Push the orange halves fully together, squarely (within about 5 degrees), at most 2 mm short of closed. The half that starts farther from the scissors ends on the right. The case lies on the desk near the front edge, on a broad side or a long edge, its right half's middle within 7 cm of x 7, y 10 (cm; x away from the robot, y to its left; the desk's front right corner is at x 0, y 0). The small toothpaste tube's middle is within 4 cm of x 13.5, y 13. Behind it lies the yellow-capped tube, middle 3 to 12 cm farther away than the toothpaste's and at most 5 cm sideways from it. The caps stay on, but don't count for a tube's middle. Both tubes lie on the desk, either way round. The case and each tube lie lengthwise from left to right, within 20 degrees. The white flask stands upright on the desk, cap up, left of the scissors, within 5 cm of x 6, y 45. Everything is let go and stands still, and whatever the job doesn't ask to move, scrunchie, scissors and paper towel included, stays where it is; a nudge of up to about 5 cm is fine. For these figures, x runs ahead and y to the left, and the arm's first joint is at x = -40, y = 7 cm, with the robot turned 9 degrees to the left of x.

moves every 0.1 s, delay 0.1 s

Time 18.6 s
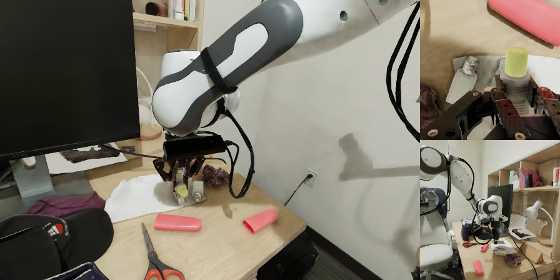C525 R487595371502600501407503464030e568474303

R546495508500550503490
R544494508501550504490
R543493508501551504490
R543493508501550504490
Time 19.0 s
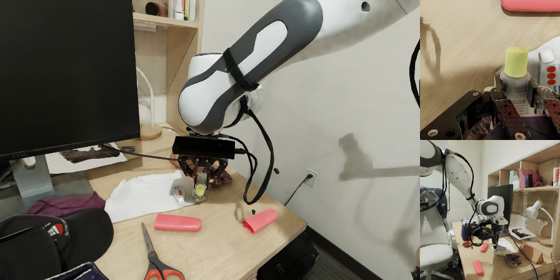C525 R502596375504600500401504514030e572469302

R542493509501550504490
R539496509501547504490
R536500508501545504490
R526512505501534504490
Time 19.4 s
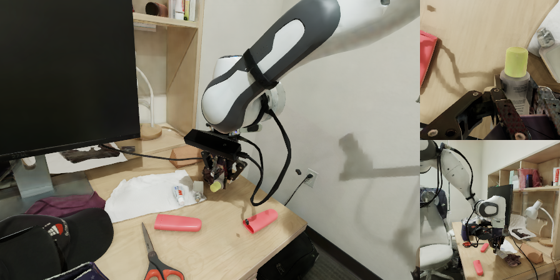C525 R516596379504600500420503559030e575466300

R516523503501525504490
R506527501501515504490
R499528503501508503490
R495523505501504503490
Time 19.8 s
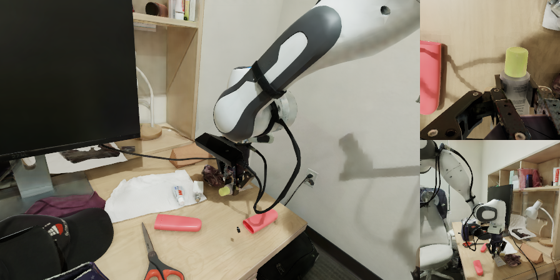C525 R523602379503600499436503577030e575466300

R492518506501503503490
R491510506501502504490
R491504507501502504490
R490500508501501504490
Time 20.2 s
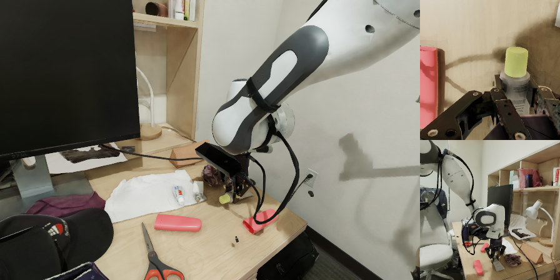C525 R524608378504600499438503578030e572469301

R491499508501501504490
R491499508501501504490
R491499508501501504490
R492499507501501503490
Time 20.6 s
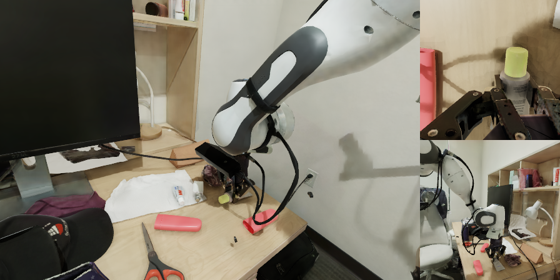C525 R523608378503600499438502579030e572469301

R495500505
R497501503
R499502501
hold
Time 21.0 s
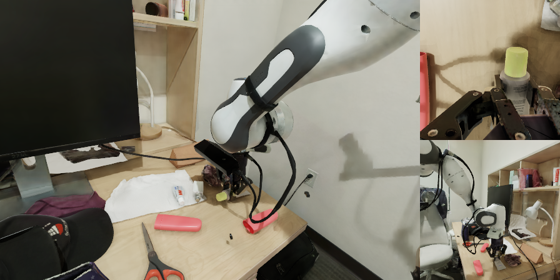C525 R522607380500600500439500580030e572469302

hold
hold
hold
hold
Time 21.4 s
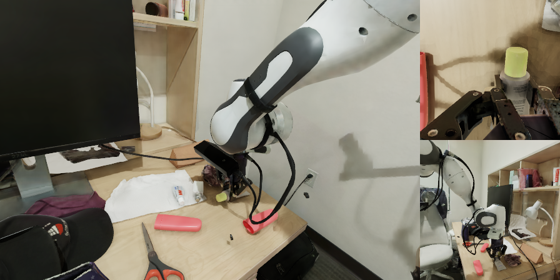C525 R522608380500600500439500579030e572469302

R500498500500500500532
R500498500500500500532
R500485500500500500532
R500474499500500500523
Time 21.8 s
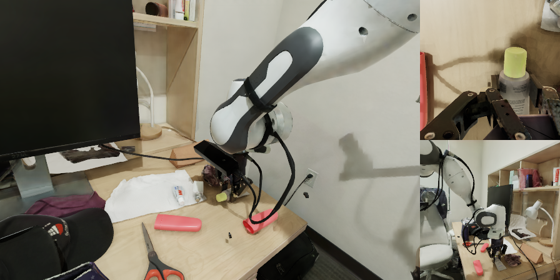C525 R521608380500600500439500579043e572469302

R488461487499507500514
R477451474499515499505
R459459455498526498500
R446471442498533497500
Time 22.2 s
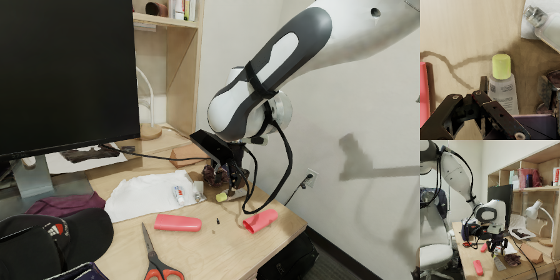C525 R515599378497600501445498584062e573467299

R443485439499535496500
R445494442499536495500
R455498453500533495500
R462500464500530495500
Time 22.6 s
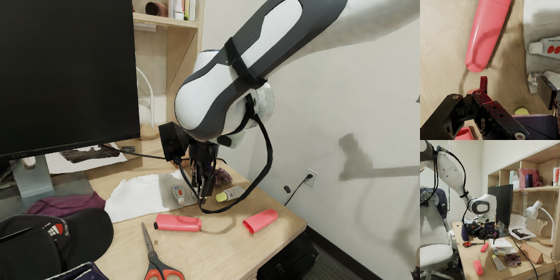C525 R495593360496600500475499597062e570465290

R473501477500524495500
R480500484500520496500
R491500493500514496500
R498500497499509496500
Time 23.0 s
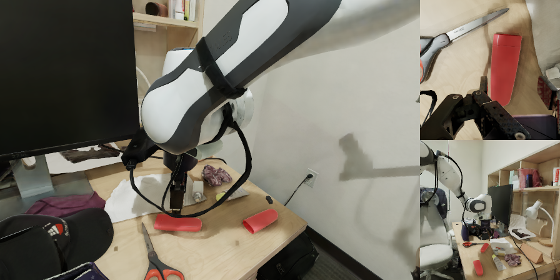C525 R485593351497600501496499600062e566468285

R502500499499506496500
R504499500499504497500
R504499499499504497500
R504499498499504497500
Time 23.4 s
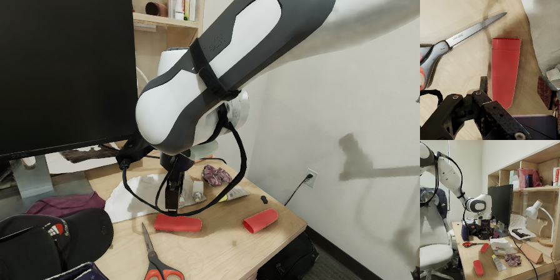C525 R484593351498600501500499600062e565469285

R502499498500503498500
hold
hold
hold
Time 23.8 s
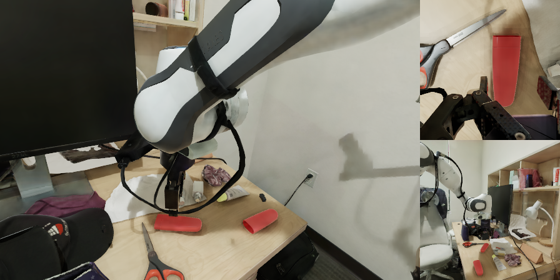C525 R485593350500600500502500600062e565469284

hold
hold
hold
hold
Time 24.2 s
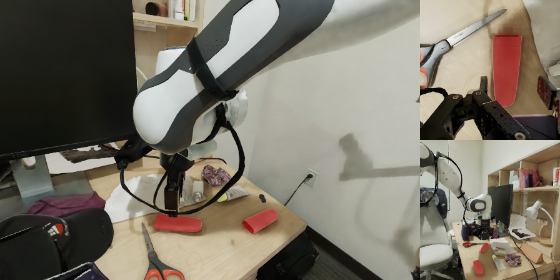C525 R485593350500600500503500600062e565469284

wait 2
R500510500
R501520500
R500531500
R499538500
R497536502
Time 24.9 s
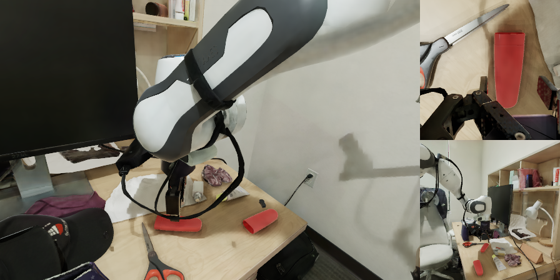C525 R486598350502600500504500600062e563471284

R496531503
R495522504500498503500
R494515504500498503500
R493509504500498503500
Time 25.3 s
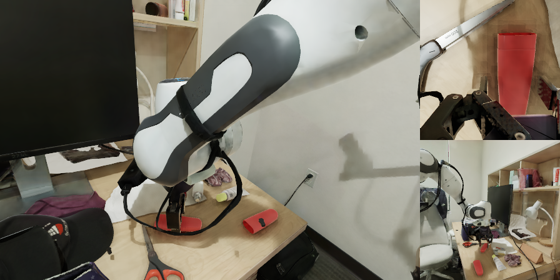C525 R487606349503600500504500600062e560475285

R493505504500498503500
R493503503500498503500
R494502502500498503500
R495502502500498503500
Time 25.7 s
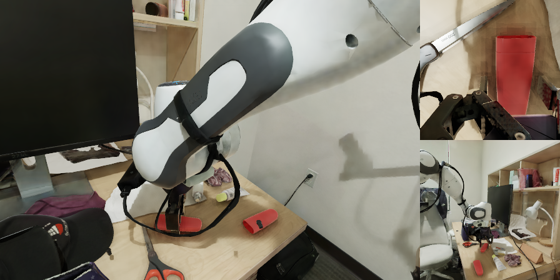C525 R487608350503600500504500600062e559476285

R496503502500498503500
R497502502500498503500
R498502502
hold
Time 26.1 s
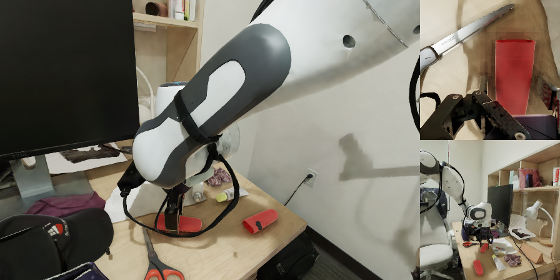C525 R486608350501600500503500600062e559476286

hold
hold
hold
R501500499
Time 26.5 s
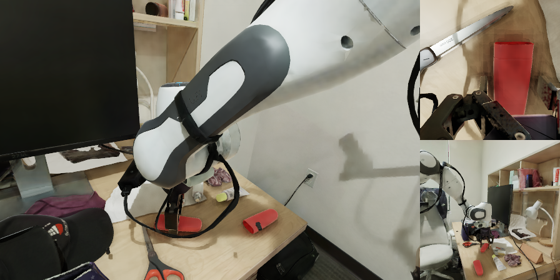C525 R485608351500600500502500600062e559476286

R502500499
R502500499
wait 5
R500498499500500500460
R500498499500500500460
R500498499500500500460
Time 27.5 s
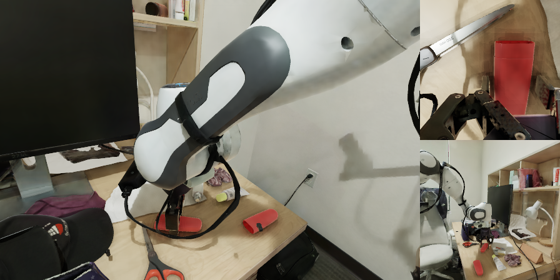C525 R485609351500600500502500600053e559476286

R500498500500500500460
R501498500500501500460
R501499500500501500461
R501499500500501500461
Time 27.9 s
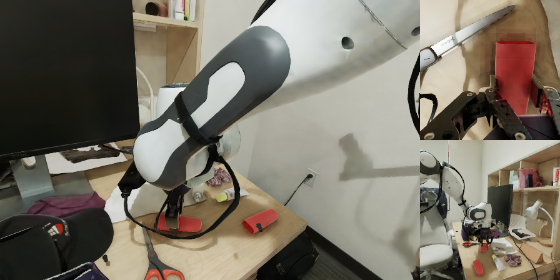C525 R485608350500600500502500600040e559476286

hold
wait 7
R500487500
R500475500
R505467498500483500490
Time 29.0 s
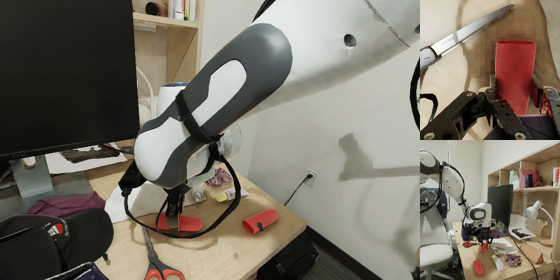C525 R485607351500600500503500600040e560475286

R512465495500466499490
R521474493499450497490
R526484491499441497490
R528492491499436497490
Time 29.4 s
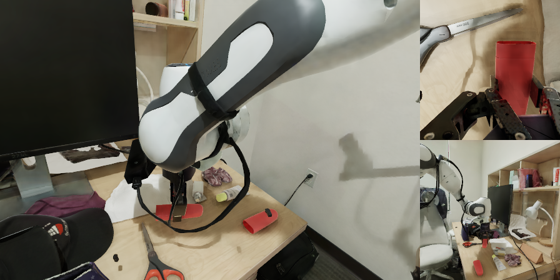C525 R486599350498600501473498596040e564470286

R528497493499434497490
R526498495500433499490
R524498496500432499490
R523498497501432500490
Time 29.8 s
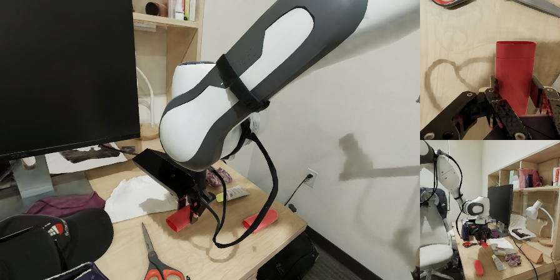C525 R493598348500600499421500561040e570465288

R522498497501432500490
R522498497501432500490
R523498497501432500490
R523497498501432500490
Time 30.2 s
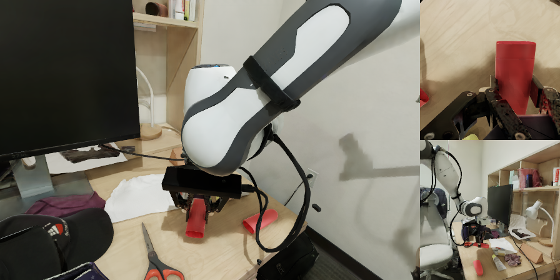C525 R499598346500600499400500498040e576461291

R523497498501432500490
R522497499501432501490
R522497499501432501490
R522497499502432501490
